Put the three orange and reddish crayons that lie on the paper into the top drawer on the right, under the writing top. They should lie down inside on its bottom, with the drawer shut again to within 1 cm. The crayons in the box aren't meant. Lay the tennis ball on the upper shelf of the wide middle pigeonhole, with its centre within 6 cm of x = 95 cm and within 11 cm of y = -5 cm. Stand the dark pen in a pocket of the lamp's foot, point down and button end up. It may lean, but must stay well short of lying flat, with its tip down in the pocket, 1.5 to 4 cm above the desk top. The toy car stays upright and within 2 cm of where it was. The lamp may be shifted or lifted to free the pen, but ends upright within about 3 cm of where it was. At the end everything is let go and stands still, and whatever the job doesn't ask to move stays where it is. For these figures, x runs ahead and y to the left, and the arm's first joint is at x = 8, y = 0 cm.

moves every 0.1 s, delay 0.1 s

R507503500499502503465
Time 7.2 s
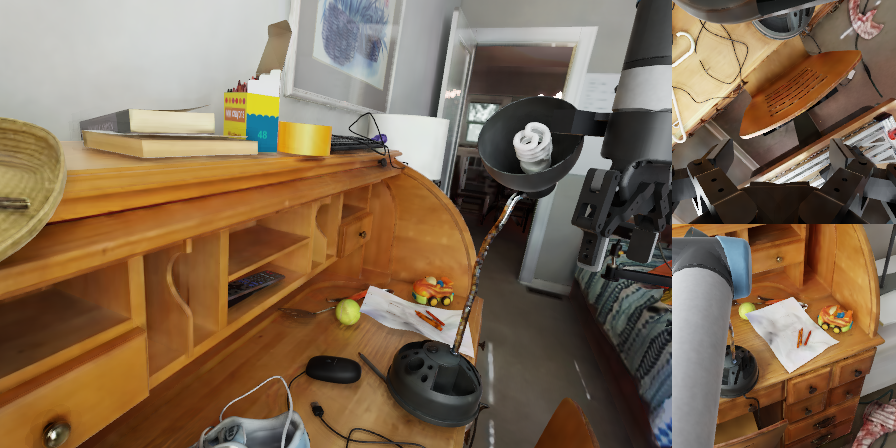C515 R586530349502600499590498543085

R514507499499505507465
R529517504495512513465
R541526508491517519490
R543536522484523521476
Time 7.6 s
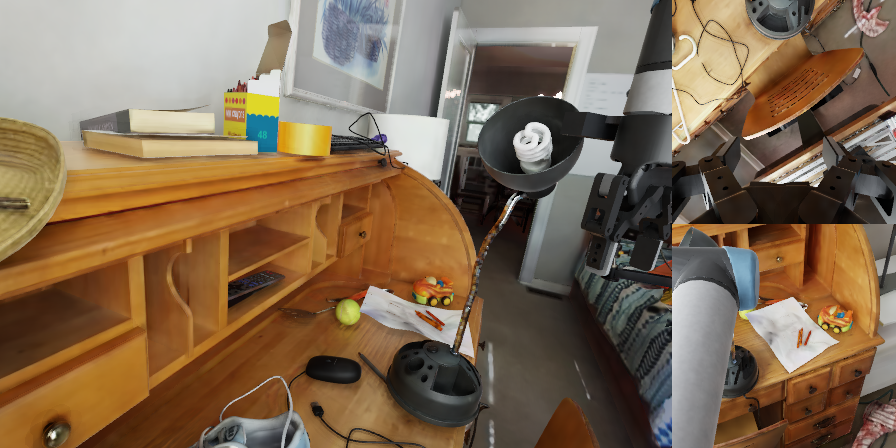C515 R591532350495600497593505538059

R540543535478527522491
R526548551471529518500
R515550564466529515500
R502550575462528511500
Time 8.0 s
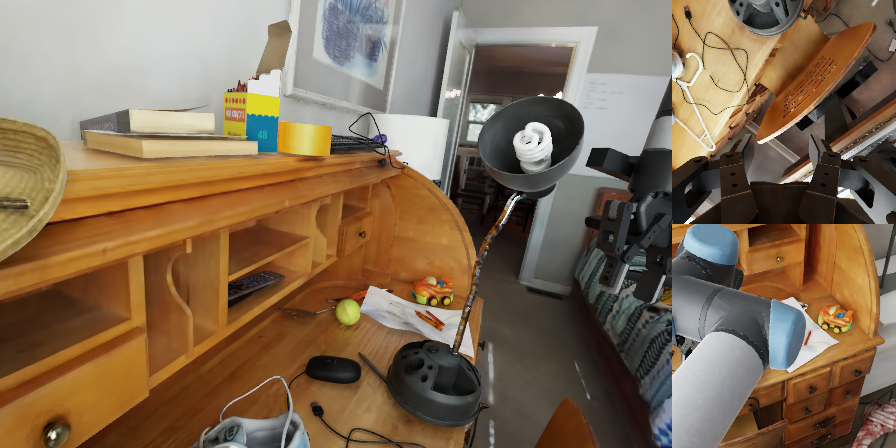C515 R599542360477595481596526513050

R493550581459527508500
R485550585458525505500
R479549586457524504500
R471549585457522502500
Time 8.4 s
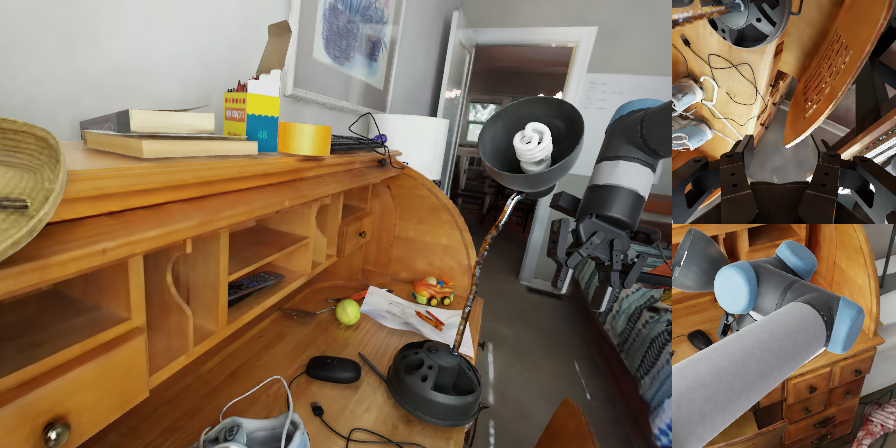C515 R597554380464583457593531482050

R465549584457521501500
R458547578458520501500
R453546573460518500500
R457538559467515500500
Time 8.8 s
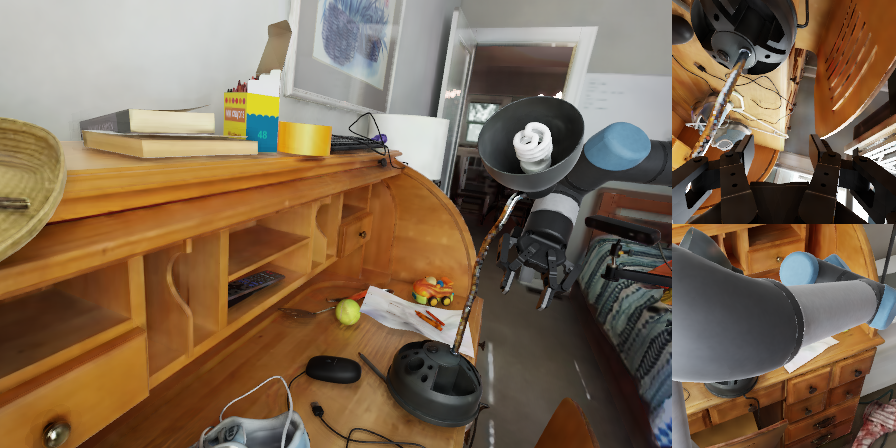C515 R588564400454564438588521457050

R463531546473512500500
R474521530482508500500
R484513517489505500500
R491508508493502500500
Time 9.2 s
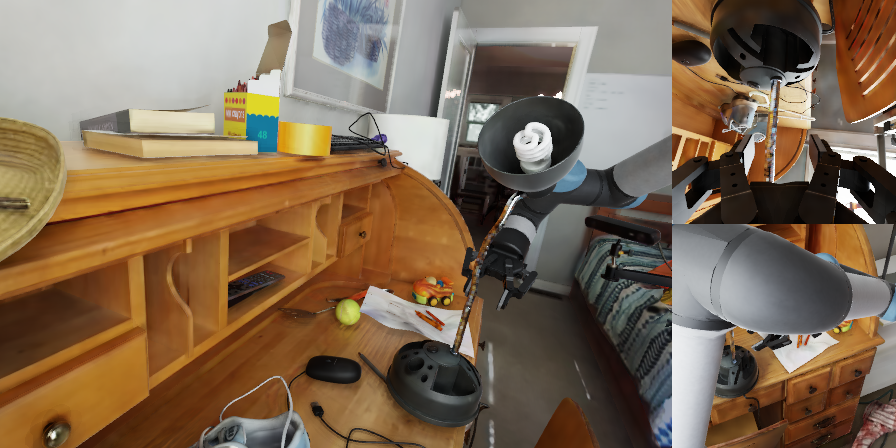C515 R579571410448550431583511446050

R496504503496501500500
R498502501
hold
hold
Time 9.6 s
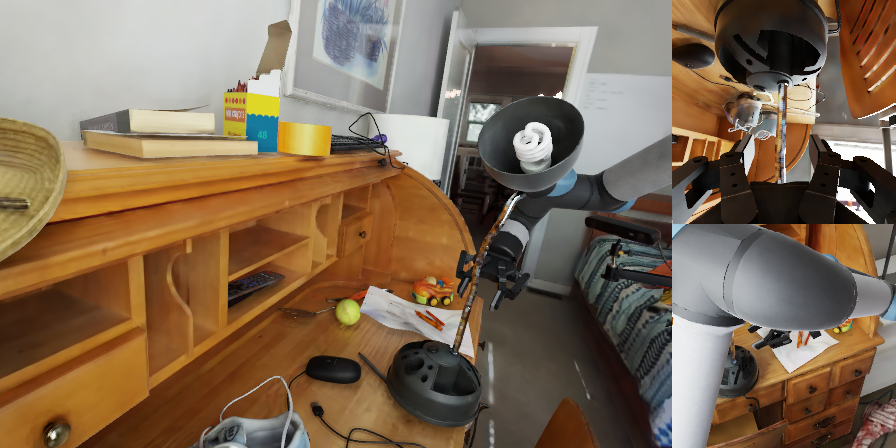C515 R578572411448548430583510445050

hold
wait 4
R496504495
R493508490
R484517478
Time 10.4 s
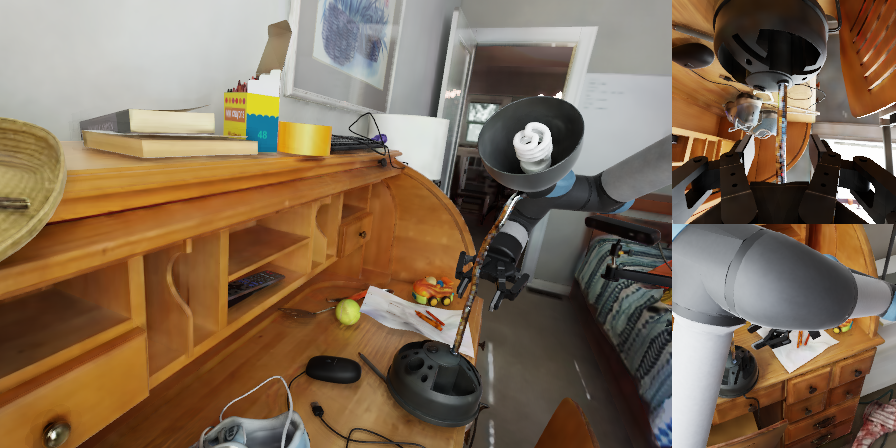C515 R578573411448548429583509445050

R476524468
R473527464
R471527462
R477522469
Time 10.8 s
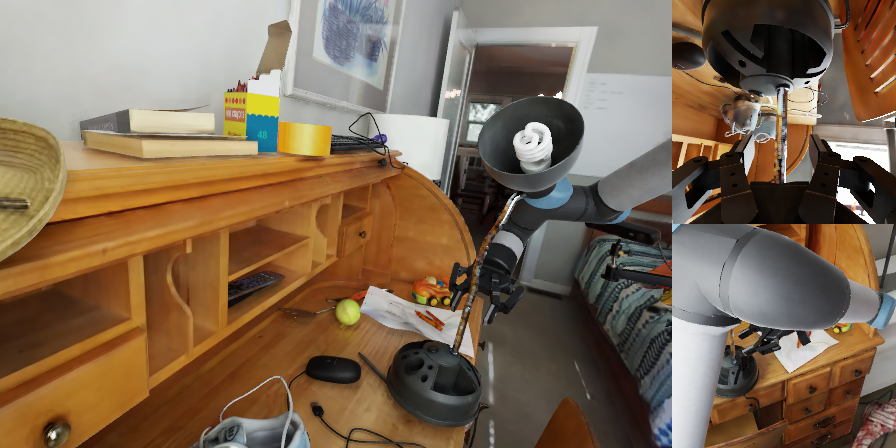C515 R572579403448548429583509445050

R483516477
R489509485501500499460
R494504492501500499460
R497501496501500500460
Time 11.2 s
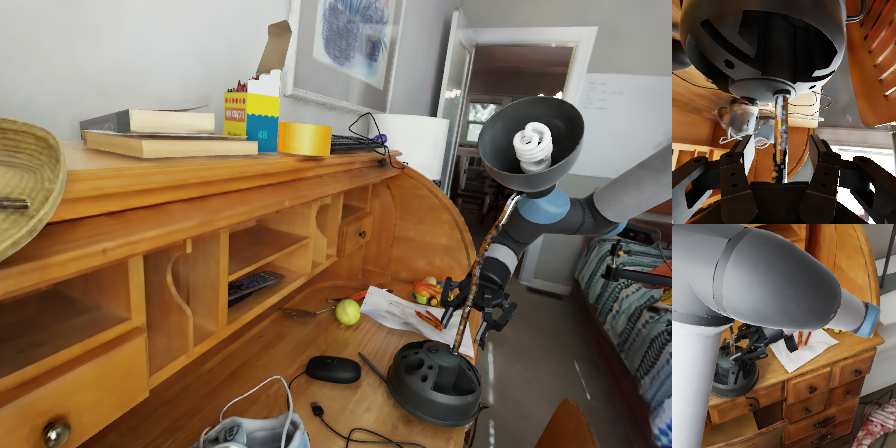C515 R568583398448548429583509445050

R499500498
R499499499501500500461
R500499499501500500476
R500499500500500500489
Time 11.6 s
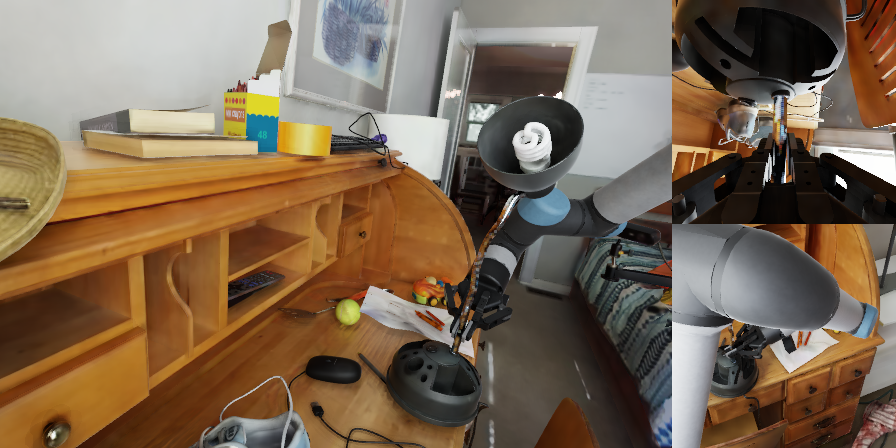C515 R568583398448548430583509445011

R500499500500500500489
R500499500500500500489
hold
hold
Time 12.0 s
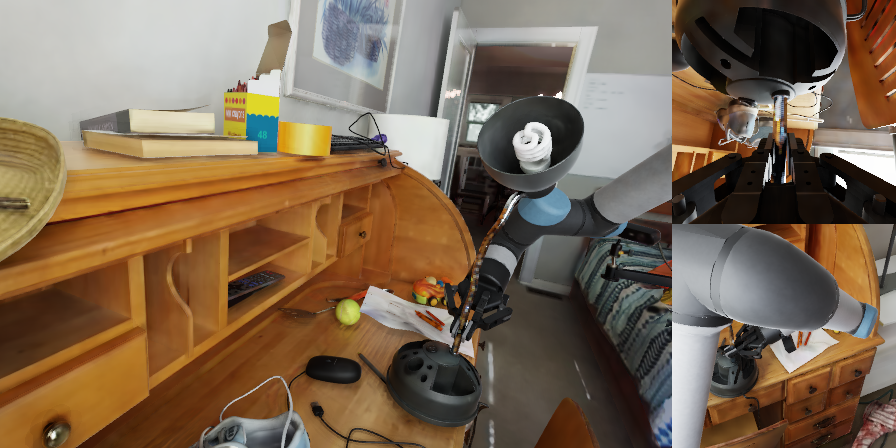C515 R568583397448548430583509445011

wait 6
R498497501499500499490
R496495502499500497490
R492491501497504494490
R488488499496507492490
R484488491496517493490
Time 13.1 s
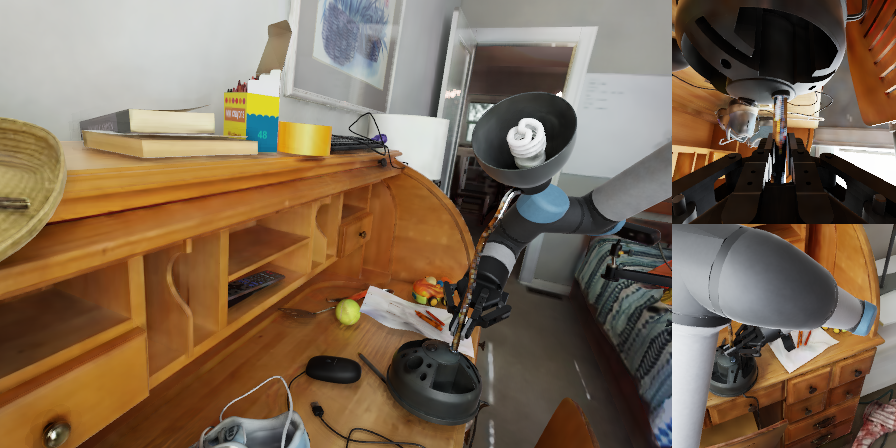C515 R567581397448549430582505443011

R481490483497526494490
R480493474498535497490
R480496468499542498490
R479497465499546500490
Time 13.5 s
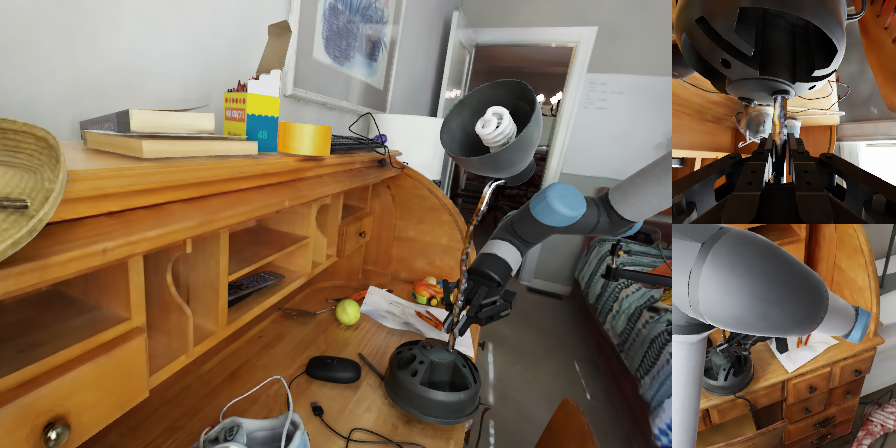C515 R562579393436551442568500426011

R479498463500548501490
R480498465500545501490
R484496470500537502490
R485496472500534501490
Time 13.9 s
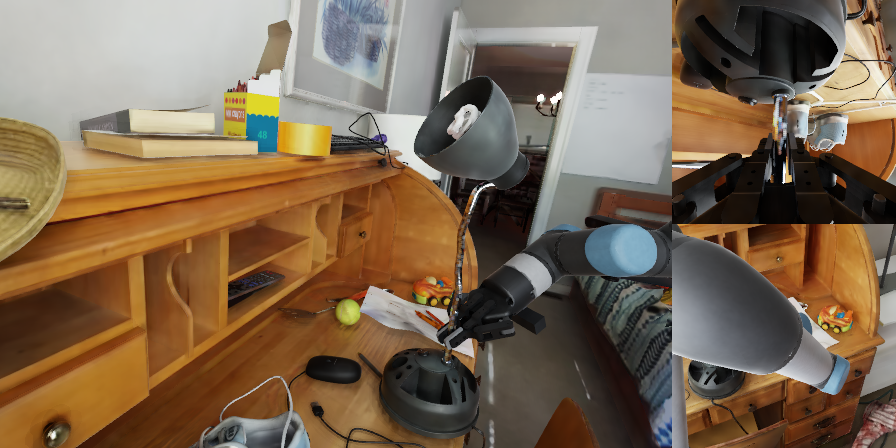C515 R558580386420551469536500407011

R488495475500529502490
R487496475500529501490
R489495478500525502490
R487497476500528501490
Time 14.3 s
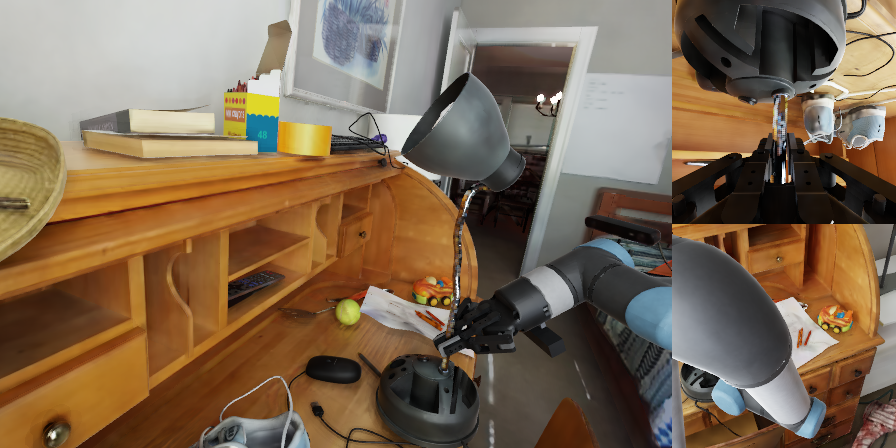C515 R555579380415551489513500401011

R489497479500525502490
R486497476500530502490
R484497472500536502490
R481498469500541502490
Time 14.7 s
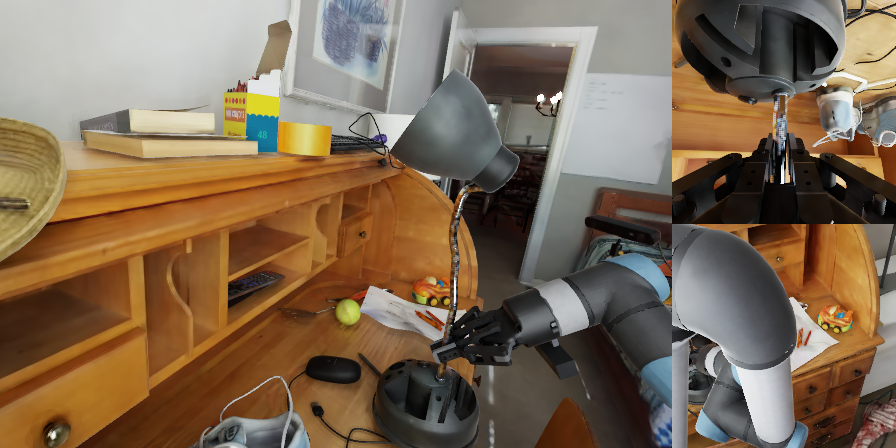C515 R552579375415552508490500400011

R480497468500545502490
R482499471500542503490
R485500475501536504490
R490504483501525504490
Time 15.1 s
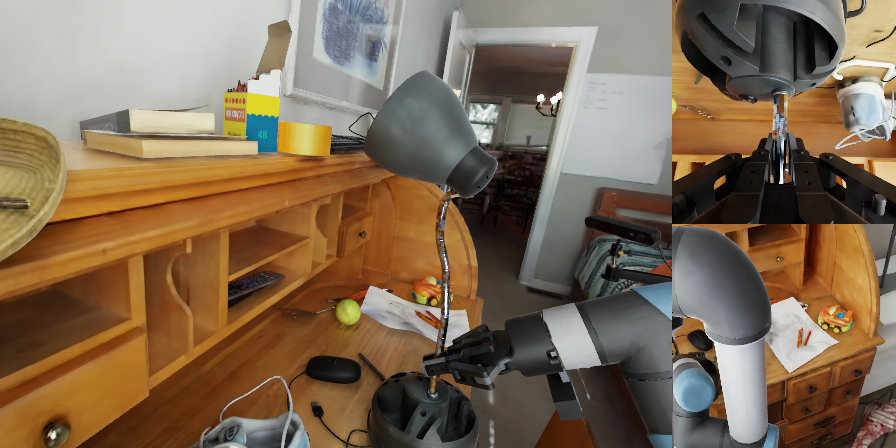C515 R547580368423552537457501410011

R494508489501516503490
R497509494501509502490
R499510497500505501490
R500507499
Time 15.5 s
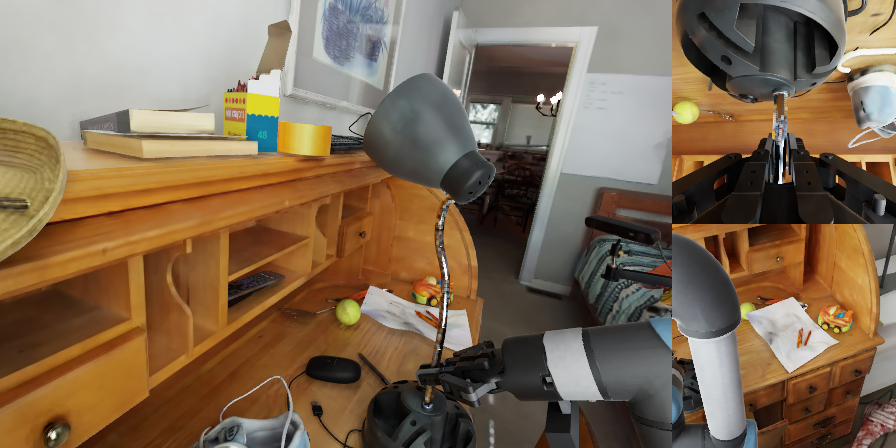C515 R545582365428551547445500416011

R500505499
R500504500
R500503500
R500503500
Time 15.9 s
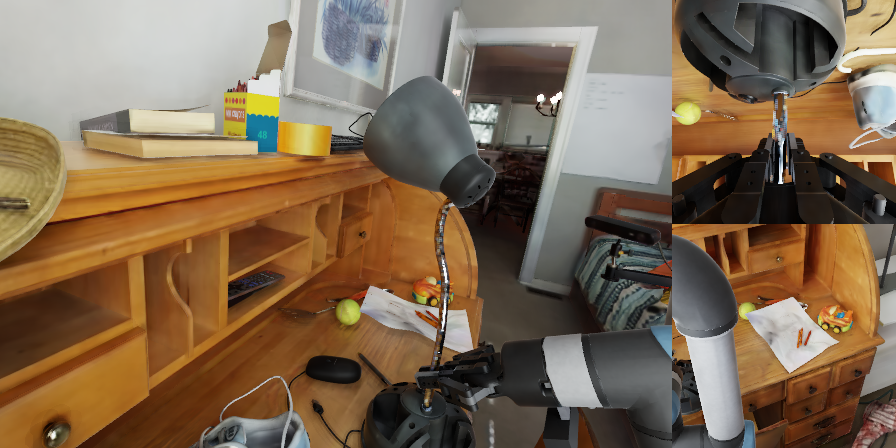C515 R545582365428550548445500417011

R501503500
R501503500
R501503500
R501503500
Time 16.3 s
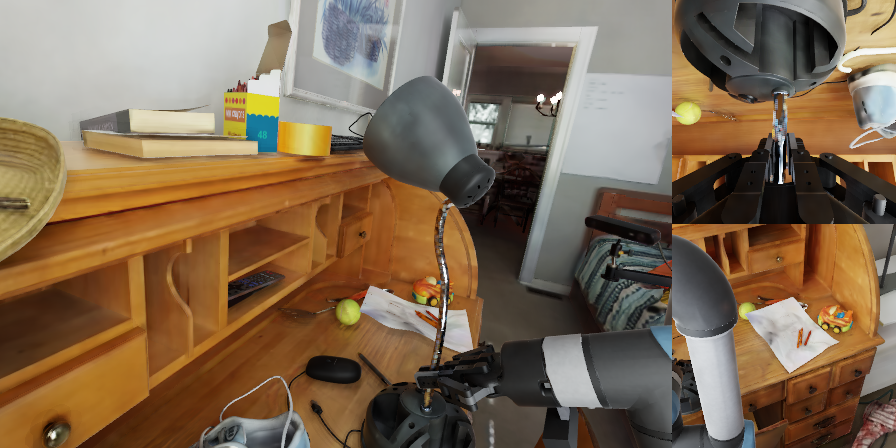C515 R545582365428550548445500417011

R501503500
R501503500
R501503500
R501503500
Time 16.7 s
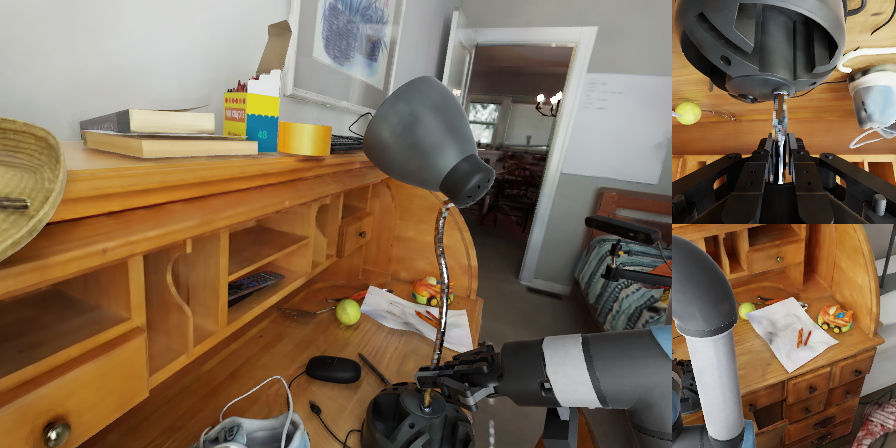C515 R545582365428550548445500417011

R501503500
R501503500
R501503500
R501503500
R501503500
R501503500
R501503500500500500534
R501503500500500500534
R501503500500500500534
R501503500500500499534
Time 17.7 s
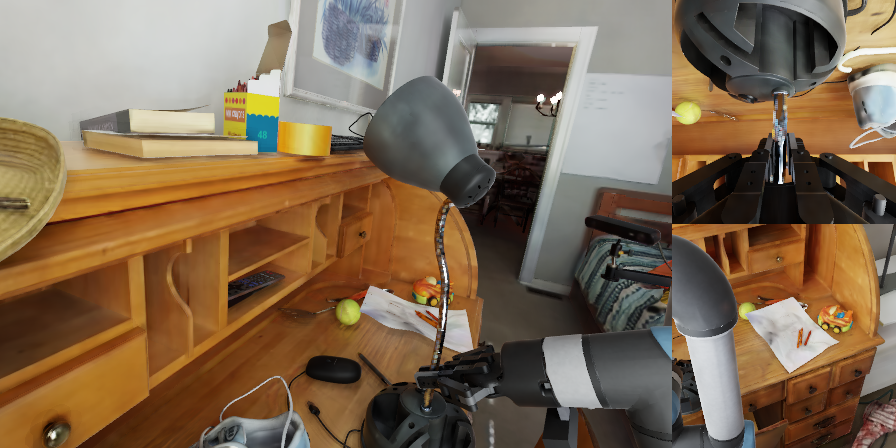C515 R545582365428550548445500417019

R501503500500500499526
R501502500500500499512
hold
hold
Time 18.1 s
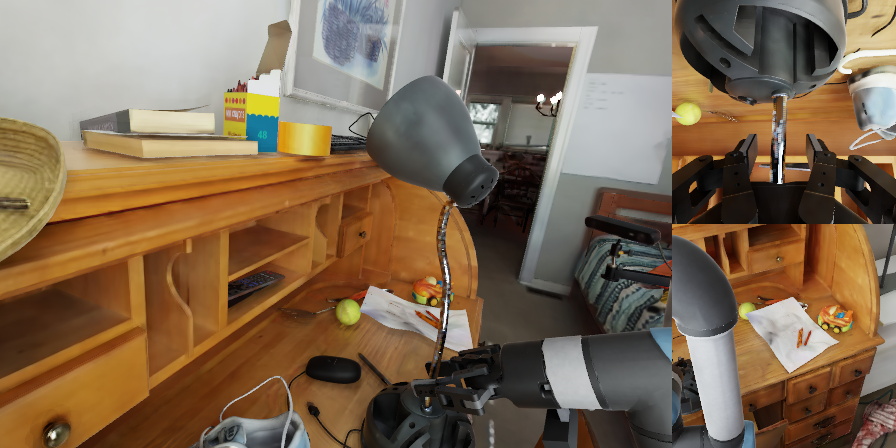C515 R545583365428550548445500417045

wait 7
R504496497
R509493494
R519487488498501498483
R529483484497502496483
R538487490492505489483
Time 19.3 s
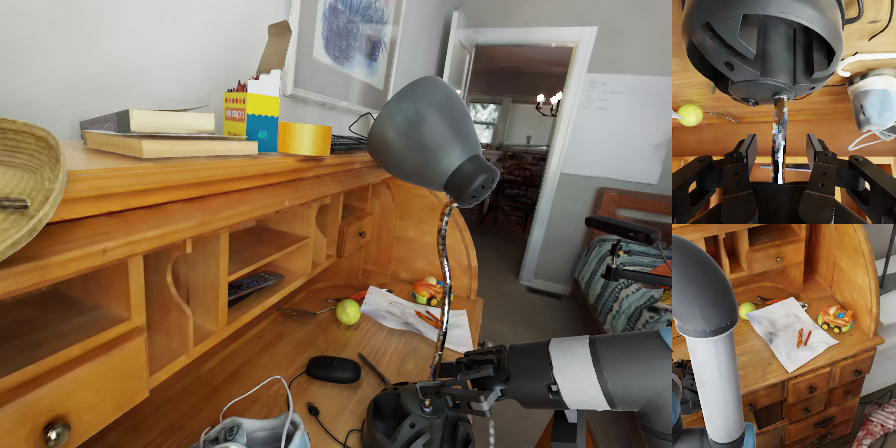C515 R548581363429552548444500417045

R545492498487508483490
R544503520481510478493
R542511540476512476500
R528519560474513477500
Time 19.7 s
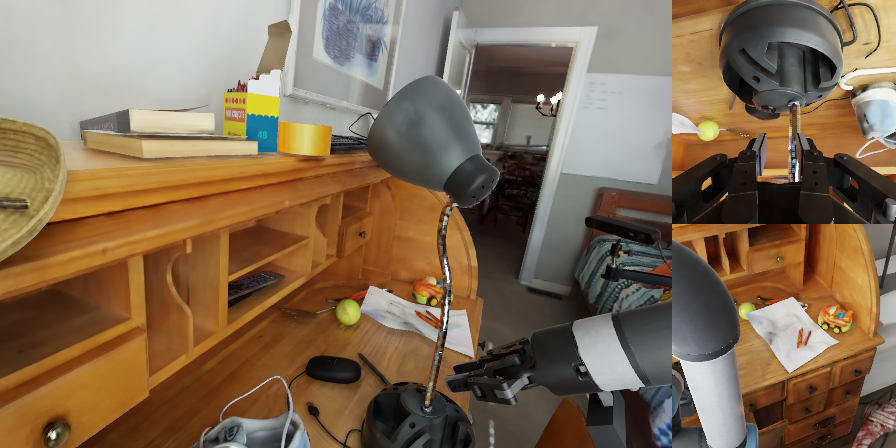C515 R558581365441567545439499421028

R514523575474513479500
R494527582475514480500
R478529584476515481500
R462534580478516481500
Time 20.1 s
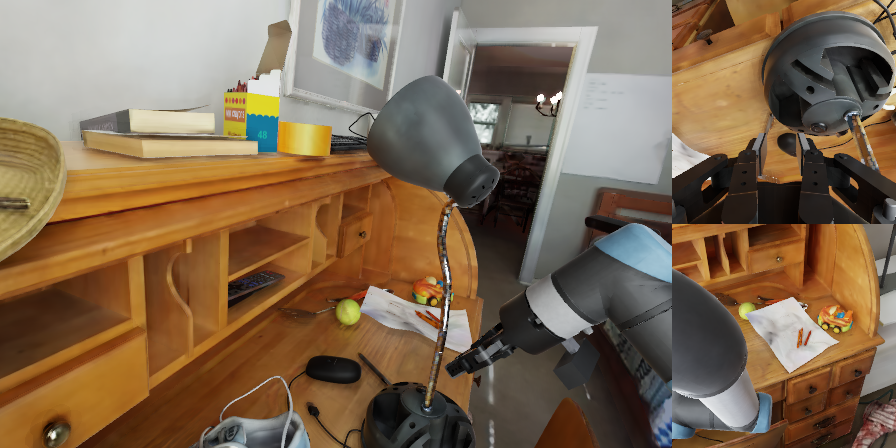C515 R560587383459585534430495429028

R451538576479516481500
R444541568481516481500
R441543561482516481500
R448538548485513483500
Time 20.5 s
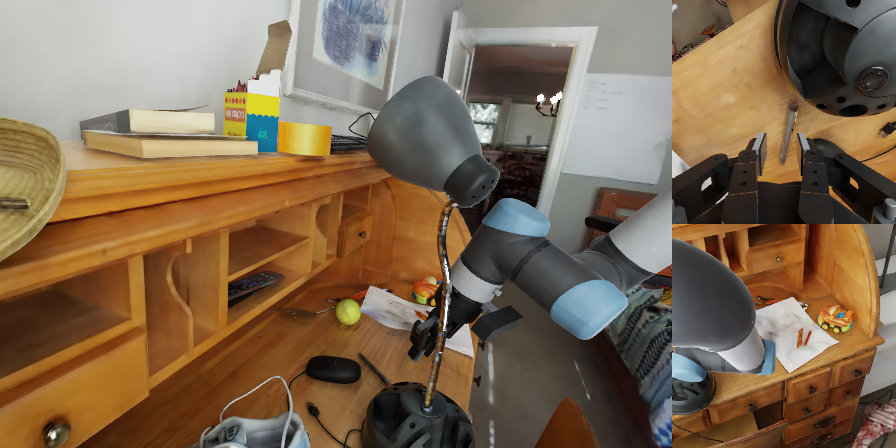C515 R549596401478595523420496440028

R456532537488511486500
R470522524492507491500
R482514514496504494500
R490508507498502497500
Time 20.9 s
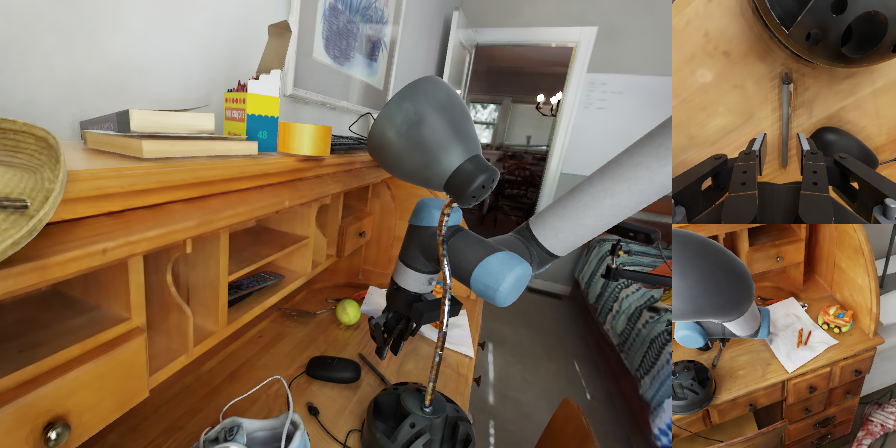C515 R539603409490598515415500447028

R495504503
R497502502
R498502501
hold
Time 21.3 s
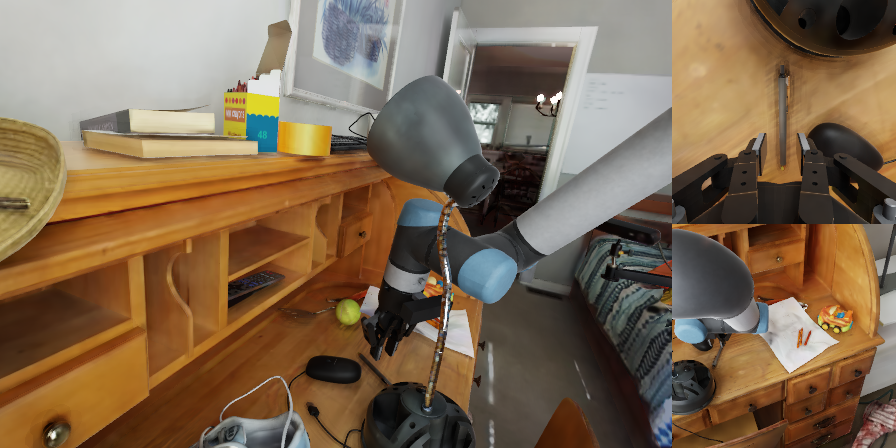C515 R538604410491599515415500448028

hold
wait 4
R500506500
R500512500
R500522499
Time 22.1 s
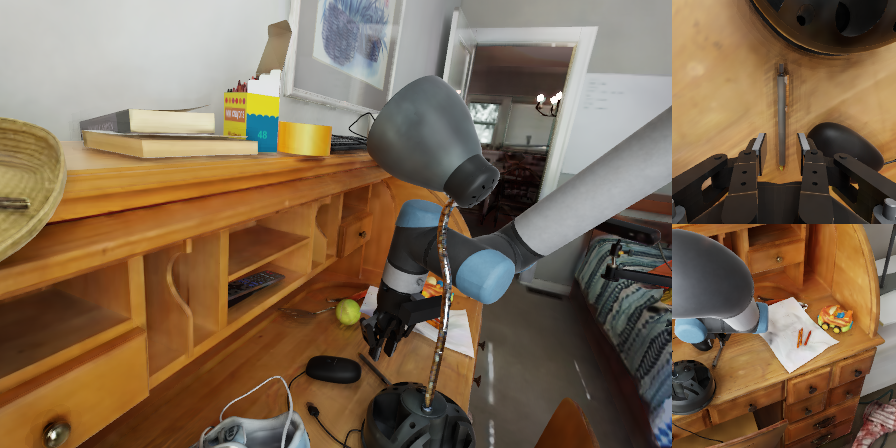C515 R537605410491599515415500448028

R500531499500499501500
R501530498
R501526499
R501518499
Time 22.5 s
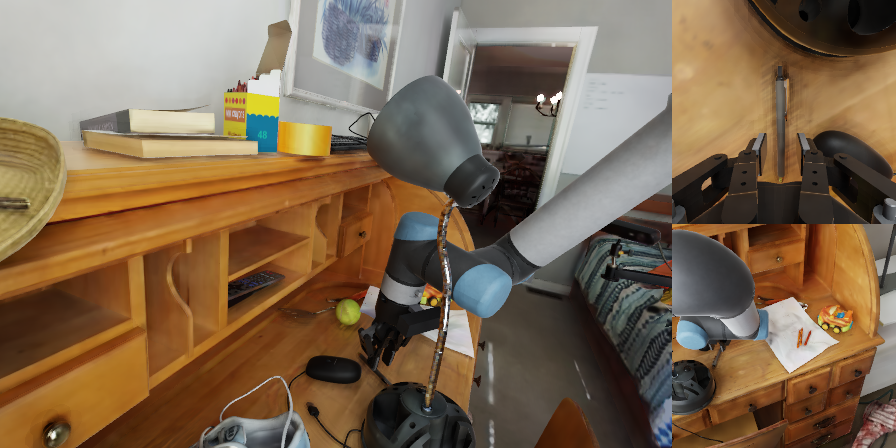C515 R537611410491598515415500447028

R501512499
R501507499
R501504499
R501502499
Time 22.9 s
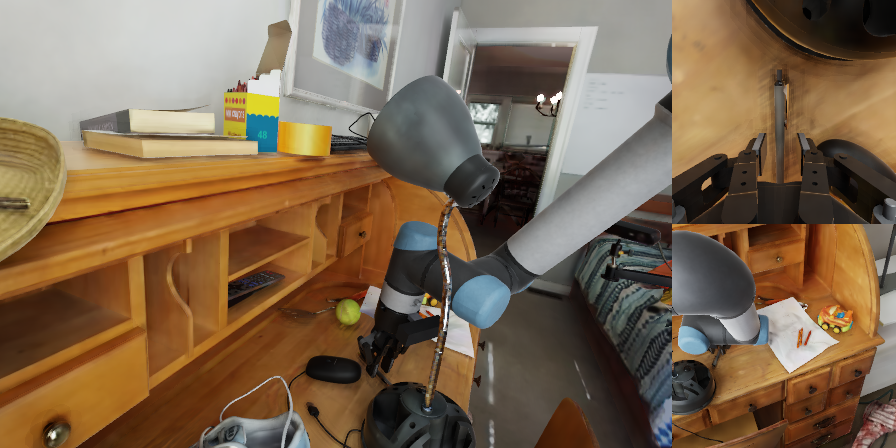C515 R537614410490598515415500447028

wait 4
R501501501
R500502501
R500502501
R500502501
R500503500
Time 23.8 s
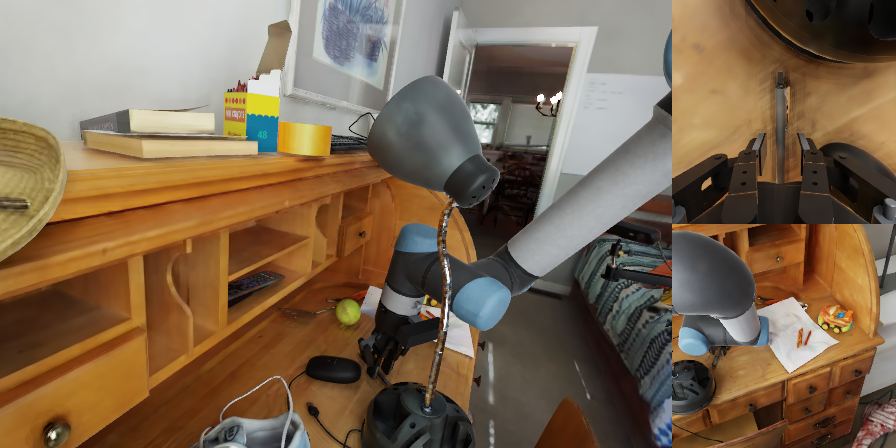C515 R538615409491598515415500447028

R500503500
R500503500
R500503500
R500500500
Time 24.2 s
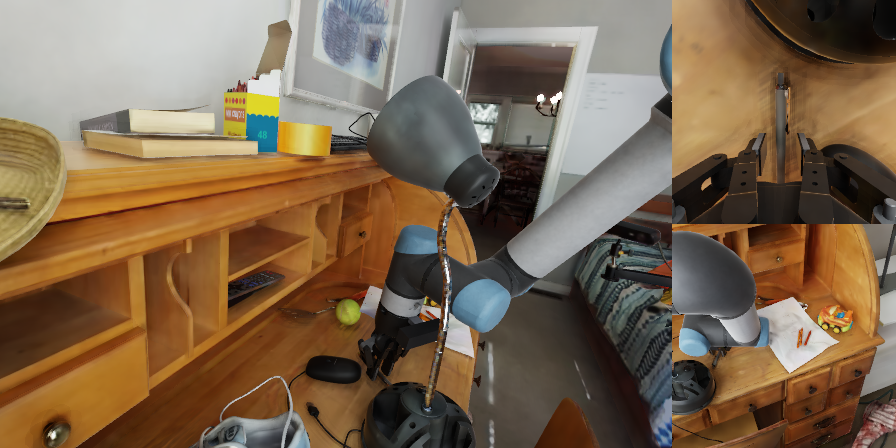C515 R538615409490598515415500447028

hold
R500499500
R501498499
R501498499
R502497499
R501497499
R501496499
R501496499
R500496499500500500472
R500496499500500500472
R500496500500500500472
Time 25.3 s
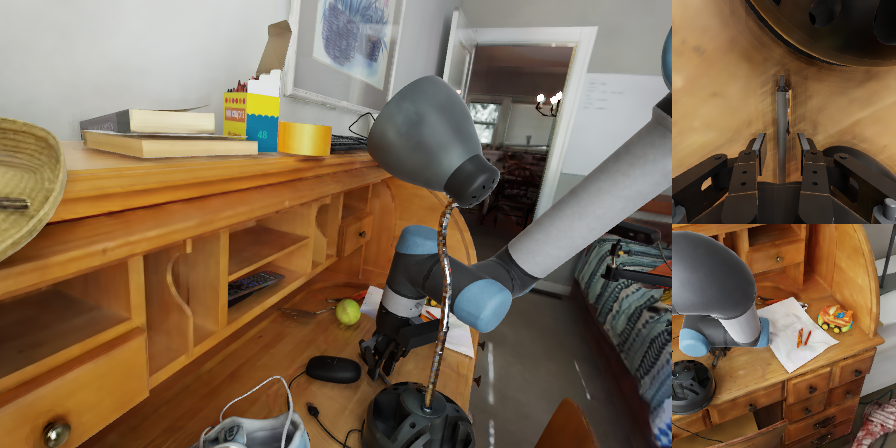C515 R538615409491599514415500447028

R500497500
R500497500500500500483
R500498500500500500490
R500499500500500500490
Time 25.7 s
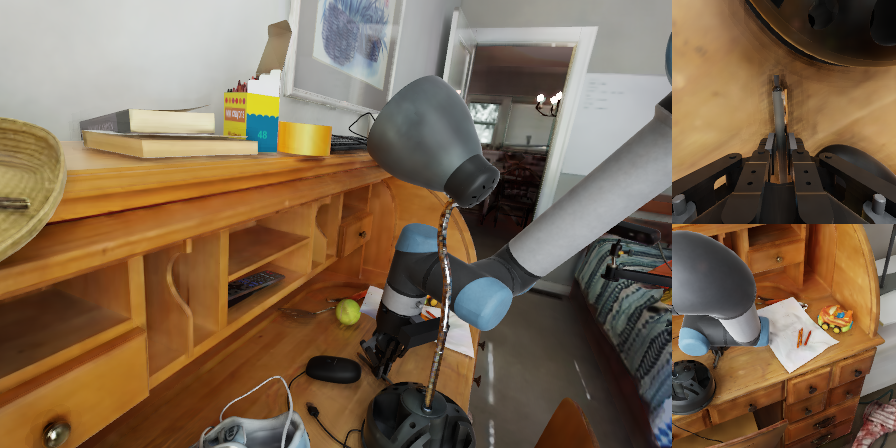C515 R538614409491599514415500447010

R499500500500500500490
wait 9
R501496500
R501491500
R501481503496501499490
R501471506493502499490
R502465508483505497490
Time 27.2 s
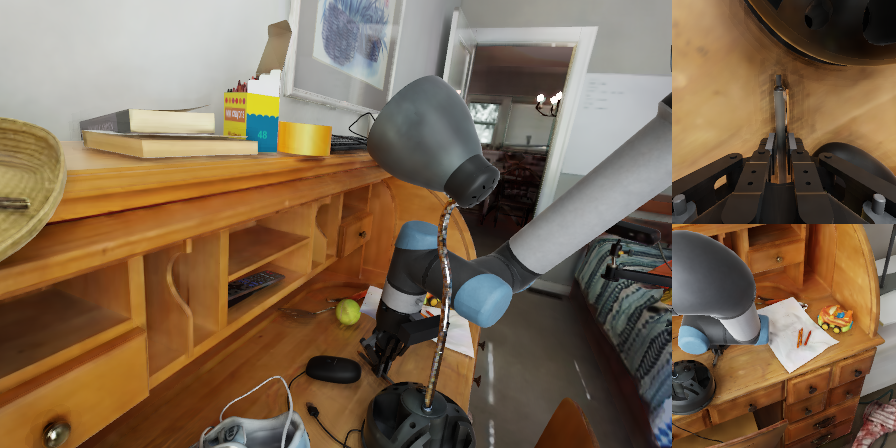C515 R538612409491599513415499447010

R503463509474508495490
R504461502465511493491
R505460494459514492491
R505458484456516491491
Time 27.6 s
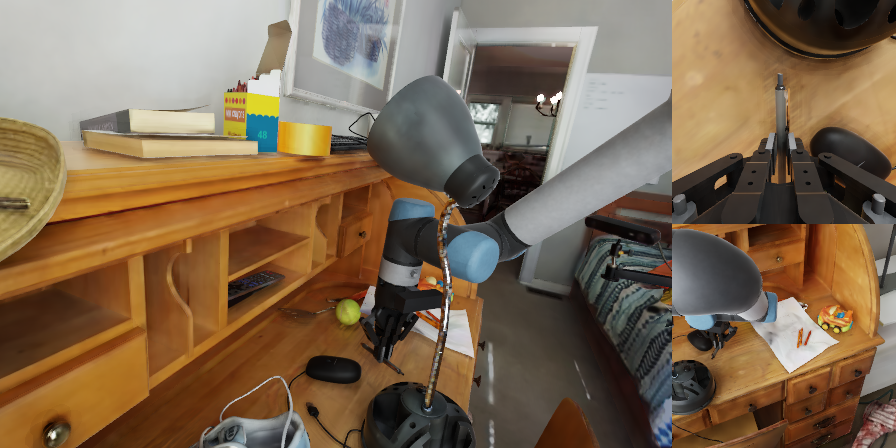C515 R538604410496599490411492454010

R506458475454517491491
R506457469453517491491
R506457465452518490491
R506457463452518490491
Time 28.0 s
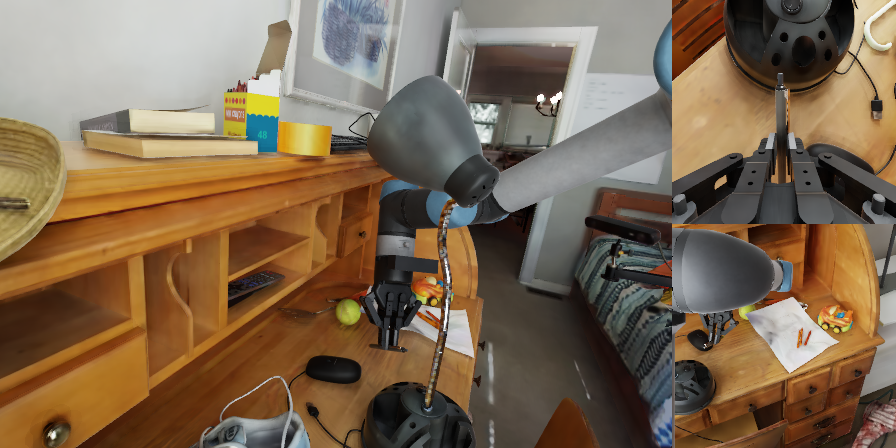C515 R540595404500589454405485471010

R505457463452518490491
R505457462452518490491
R504456463452518490491
R504457463452518490491
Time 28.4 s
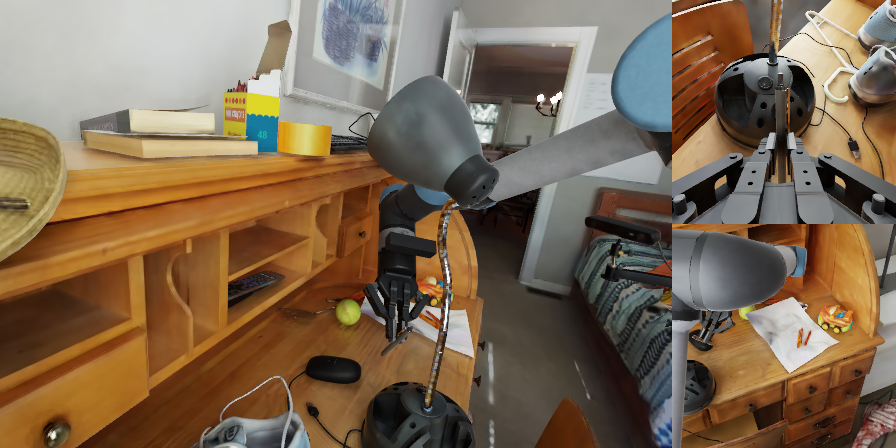C515 R541585395498563423401486492010

R504458464453518490491
R503468469459515491491
R502478474464513492491
R502497482475510495491
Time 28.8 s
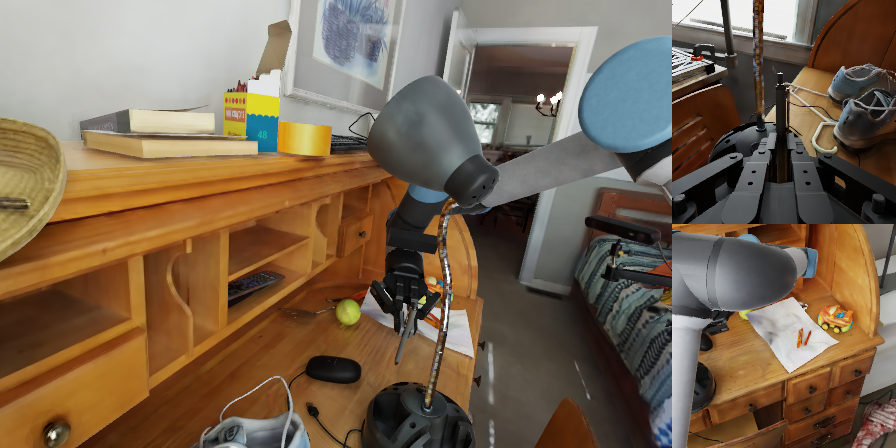C515 R542576386490531406401495509010

R501513489483507496491
R501527494490504498491
R501536497495502499491
R501541498497501500491
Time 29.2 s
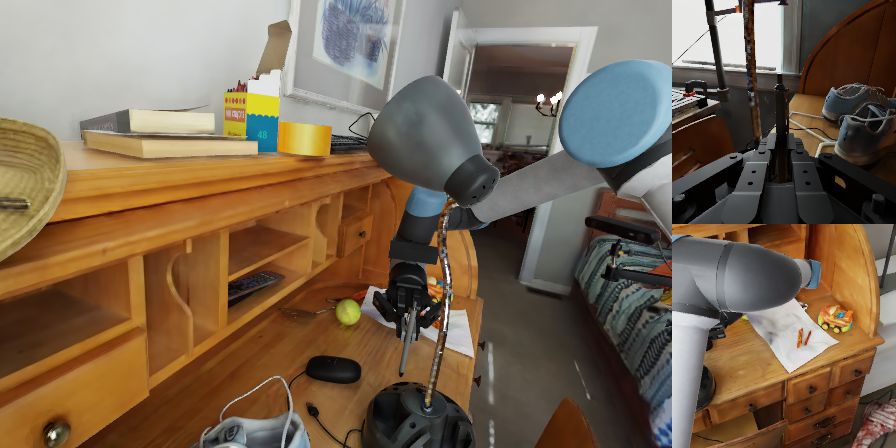C515 R542579383486519403401500514010

R501543499
R501537500
R501531500
R501521500
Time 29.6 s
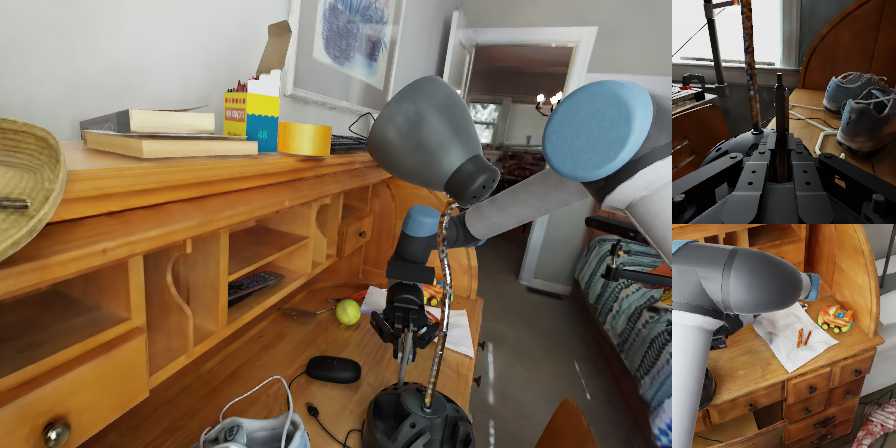C515 R542589383486518403401500515010

R501513500
R501507500
R501503500
hold
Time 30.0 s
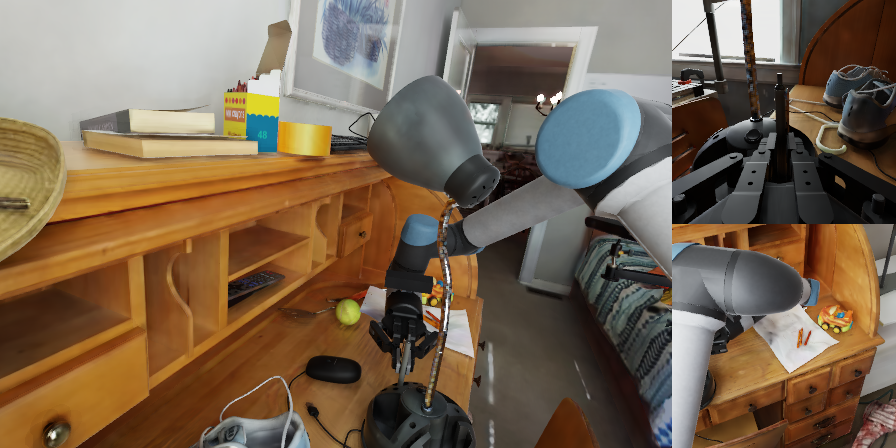C515 R542592383485517403401500515010

hold
hold
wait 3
R500499500500500500521
R500499500500500500521
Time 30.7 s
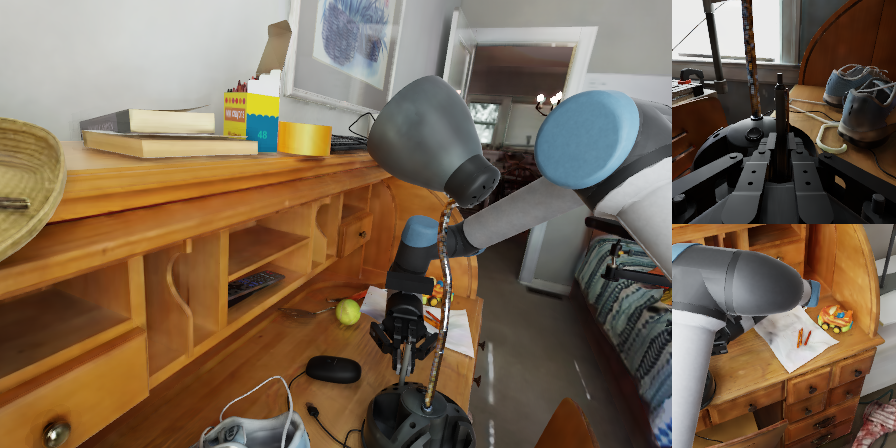C515 R542592383485517403401500515010

R500499500500500500521
R500499500500500500521
R500499500500500500514
hold
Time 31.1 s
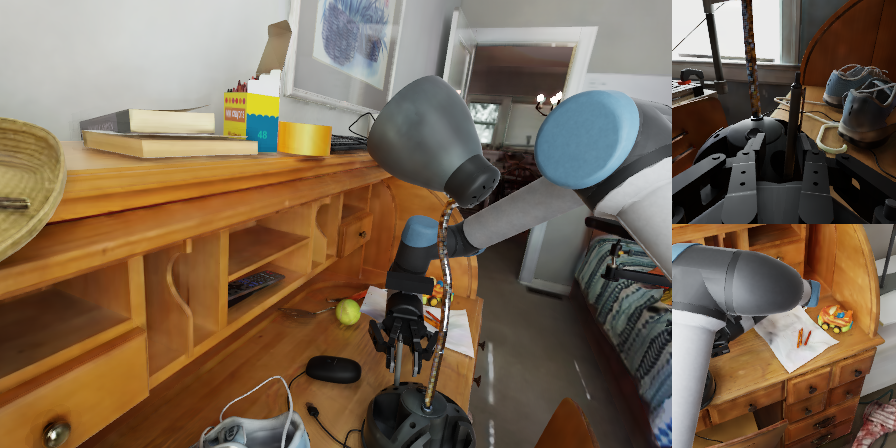C515 R542592383485517403401500515030

hold
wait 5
R501499506
R502498512
R504496525500501499500
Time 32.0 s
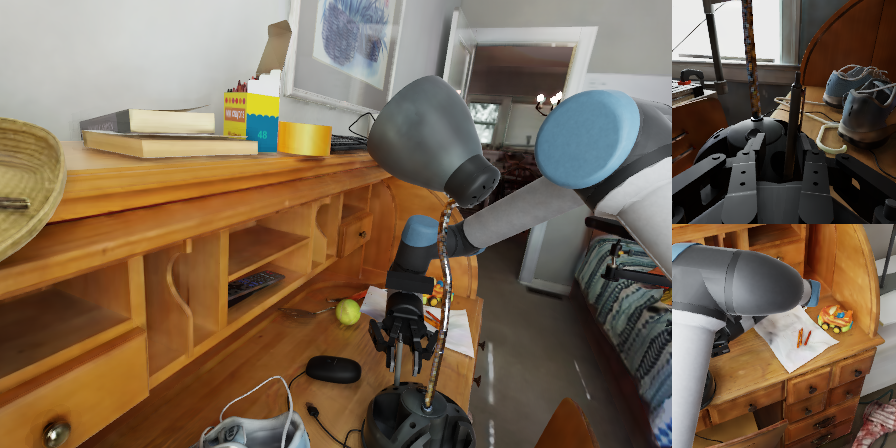C515 R542592384485517403401500515030

R505495537499502497500
R505495542497507491540
R504496544494512485540
R502498539491519477540
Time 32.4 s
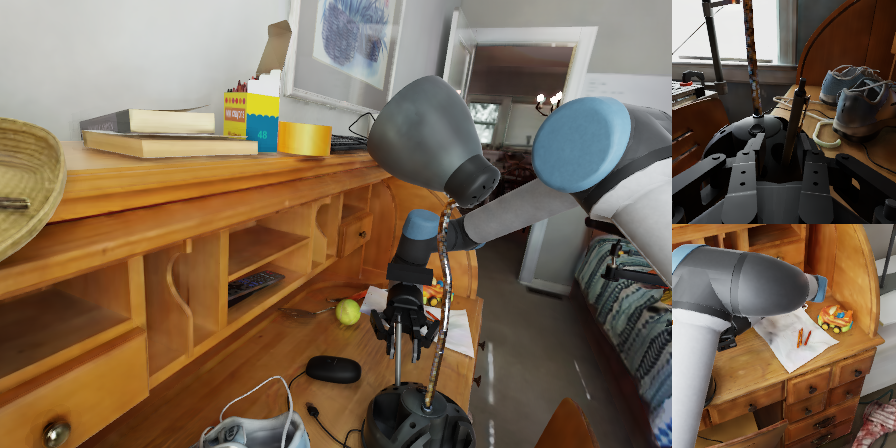C515 R543590392482517403402504518030

R500500535488524471540
R498501531486528467540
R497502529484530465529
R497502528484531463515
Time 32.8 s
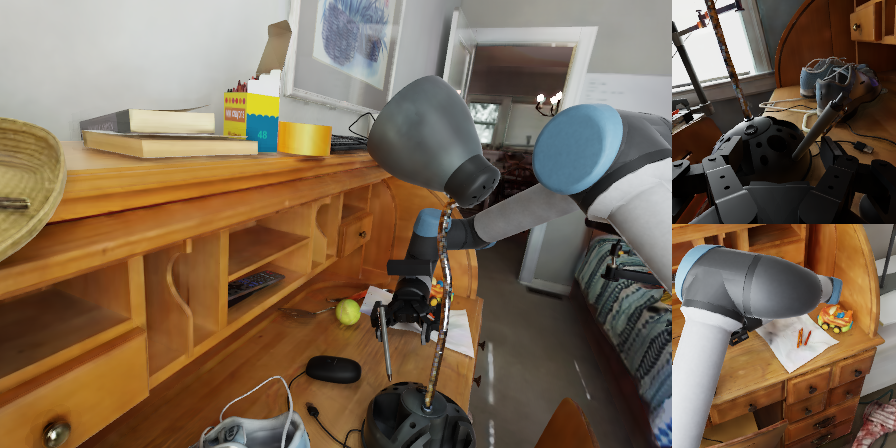C515 R543589401467514407411529536070

R497501528484532463515
R496501527484533463507
R496501527484533463500
R496501527484534464500
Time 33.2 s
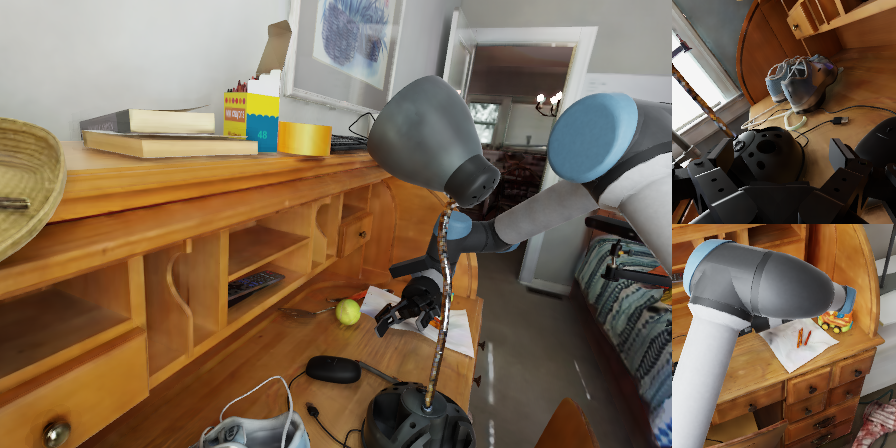C515 R542590407447517417438559551085

R496501527484534464500
R496500528483534465500
R496500528483535465500
R495500528482536467500
